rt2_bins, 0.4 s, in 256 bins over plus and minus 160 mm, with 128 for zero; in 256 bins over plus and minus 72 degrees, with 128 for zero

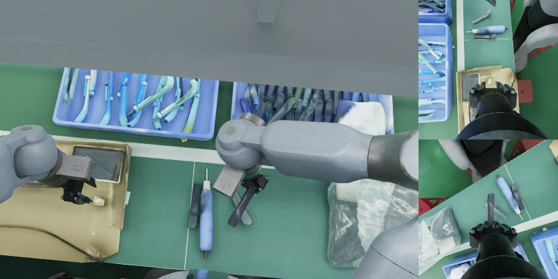R 333 -91 104, -9 -18 -98, 41 89 -20, 20. L 276 309 127, -6 -13 -99, -100 4 5, 37. Camera 115 -4 1154, 31 3 -95, 10 -99 0

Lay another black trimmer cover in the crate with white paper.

0 195 89 128 134 126 118 255 122 55 122 131 122 83 162
